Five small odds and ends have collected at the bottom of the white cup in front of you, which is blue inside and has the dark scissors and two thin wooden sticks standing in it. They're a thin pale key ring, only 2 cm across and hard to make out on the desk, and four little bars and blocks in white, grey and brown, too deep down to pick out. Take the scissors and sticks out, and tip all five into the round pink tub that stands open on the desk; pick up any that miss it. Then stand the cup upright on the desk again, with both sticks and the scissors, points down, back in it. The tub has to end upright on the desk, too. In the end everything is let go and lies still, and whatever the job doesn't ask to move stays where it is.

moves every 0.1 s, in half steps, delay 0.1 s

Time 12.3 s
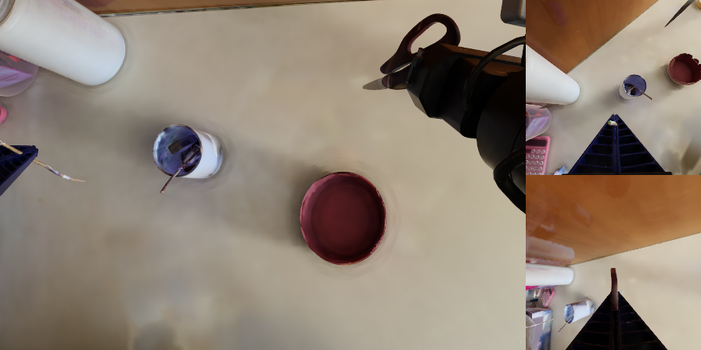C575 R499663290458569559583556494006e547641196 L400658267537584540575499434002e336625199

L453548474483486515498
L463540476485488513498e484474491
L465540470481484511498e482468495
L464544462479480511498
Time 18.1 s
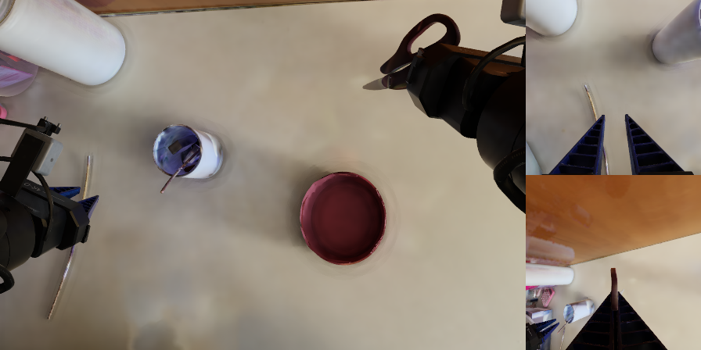C575 R499663290458569559583556494006e547641196 L392703260513592536591504458027e335626196

L539478486530520491500
L539476488530520491500
L537478484528520491500
L539478486530520491500
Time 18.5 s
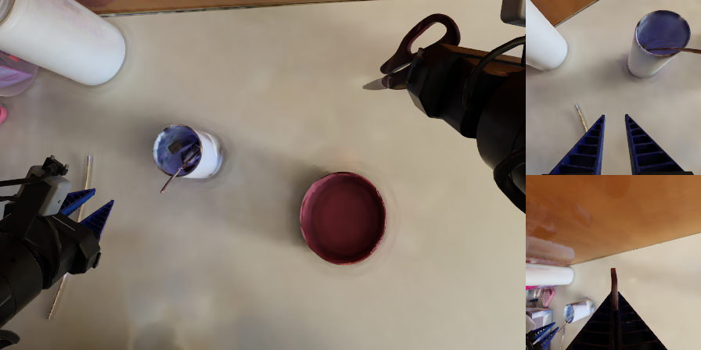C575 R499663290458569559583556494006e547641196 L401697259527578556583511445027e332626183

L537480486530520493500e503512436
L539480486530520491500
L537478488530518491500
L535480488528518491500
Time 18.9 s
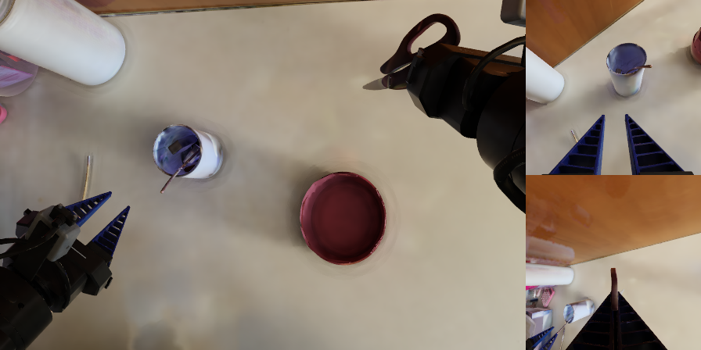C575 R499663290458569559583556494006e547641196 L409692257540561568575521437027e333628171

L535480490528518491500
L530484491528518493500
L530484491528516493500
L520490493520512495500
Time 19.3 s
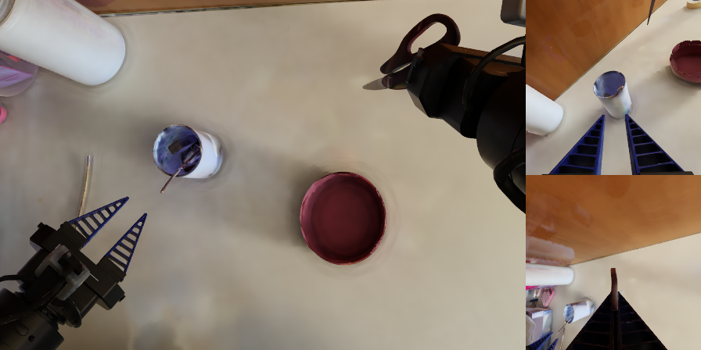C575 R499663290458569559583556494006e547641196 L417687255554542573567532433027e336631161

L512494495512508497500
L502496500506502498500
hold
hold
